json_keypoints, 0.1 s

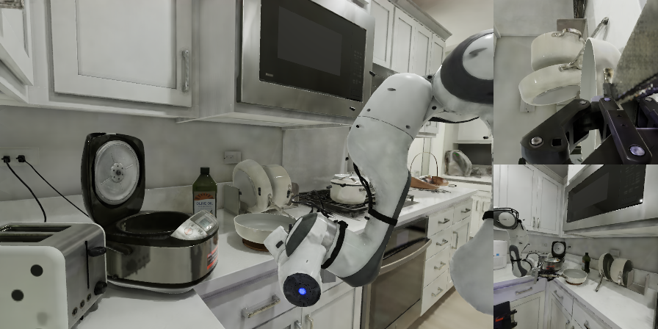R 517 -7 81, 71 -70 -10, -8 6 -99, 12. Camera -9 569 385, 80 -59 -8, -59 -81 2
{"arm": {"points": [432.2, 76.8, 92.7, 518.6, -8.0, 96.8, 515.8, -6.2, 64.8]}}

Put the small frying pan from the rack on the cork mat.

{"arm": {"points": [435.5, 78.8, 79.2, 519.5, -7.3, 76.2, 517.8, -6.0, 56.3]}}
